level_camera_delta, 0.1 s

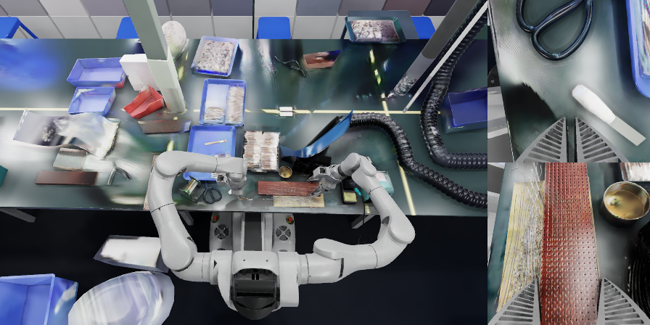R 325 1367 555, -43 90 2, 4 0 100, 76. L -55 1378 523, -2 100 1, 15 -1 99, 8. Camera 1393, -2 89 46, 100 2 0

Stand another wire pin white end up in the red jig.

R500500500500500500496 L507501494499500499492
